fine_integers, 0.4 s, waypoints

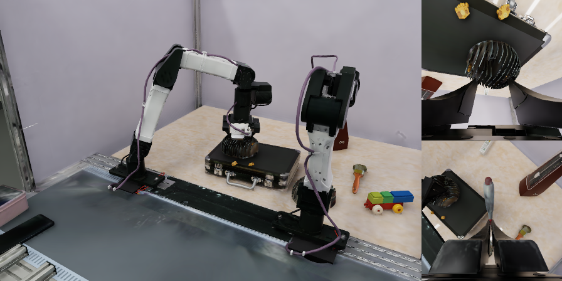R 335 -208 201, 58 61 -54, 72 -69 -1, 4. L 263 34 125, 1 3 -100, -43 90 2, 73. Camera -836 -459 670, 79 44 -42, 49 -87 0
33524,-20795,20099,-22700,-9597,-12274,436,26269,3426,12528,-6890,30508,388,7296

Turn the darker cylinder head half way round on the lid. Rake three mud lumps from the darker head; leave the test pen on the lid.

33524,-20795,20099,-22700,-9597,-12274,0,25954,2795,12527,-6549,30750,316,3361
